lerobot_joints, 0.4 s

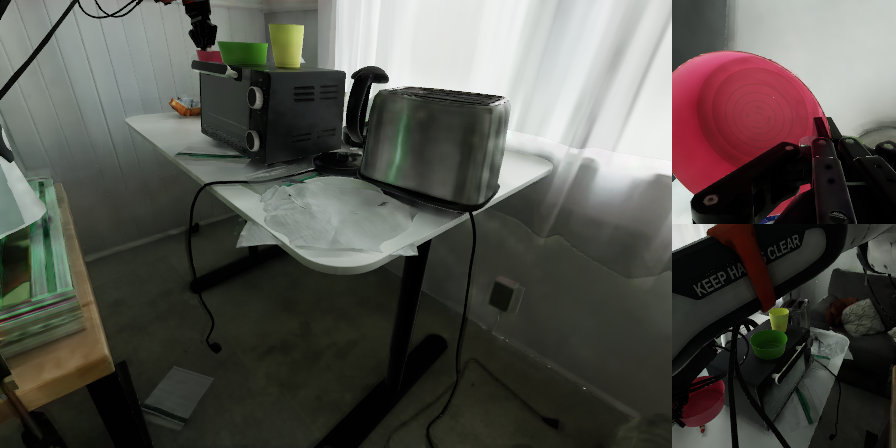R joints 33 41 17 -68 -20 102 43, 532 478 206, 0 -17 -99, -17 97 -16, 2. Camera 114 -646 258, 57 66 -48, 77 -64 3
{"j1.pos": 33.5, "j2.pos": 41.1, "j3.pos": 16.8, "j4.pos": -68.3, "j5.pos": -19.6, "j6.pos": 101.6, "j7.pos": 42.8, "grip.pos": 3}

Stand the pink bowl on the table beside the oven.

{"j1.pos": 35.1, "j2.pos": 42.5, "j3.pos": 16.0, "j4.pos": -75.2, "j5.pos": -22.0, "j6.pos": 110.1, "j7.pos": 48.2, "grip.pos": 0}
